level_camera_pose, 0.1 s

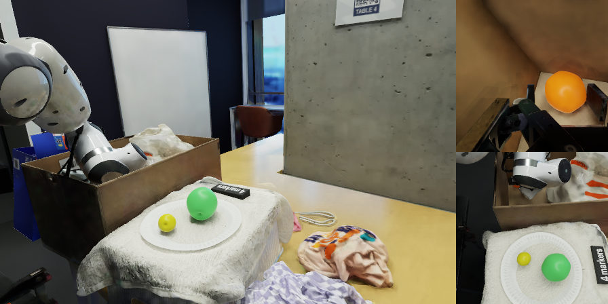R -517 442 742, -73 68 -11, 20 35 91, 60. Camera 481, -1 27 96, 100 4 0
R371611436427568489520535591060

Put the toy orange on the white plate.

R371612437427568491520533592020
